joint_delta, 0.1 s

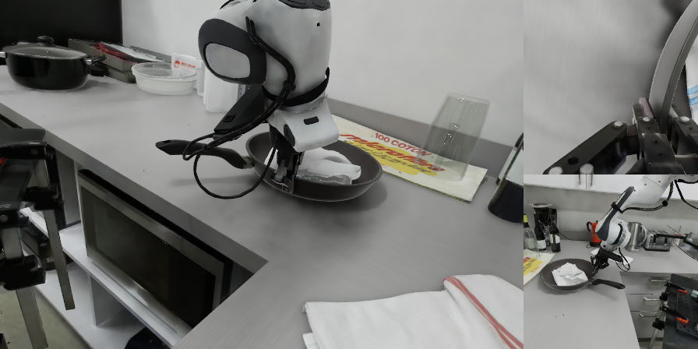R joints -25 42 20 -118 38 171 -1, 623 -45 37, 29 28 -91, 67 62 41, 11. Camera 314 -510 312, 42 80 -43, 91 -40 14

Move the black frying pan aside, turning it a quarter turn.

R508511491517492492503489
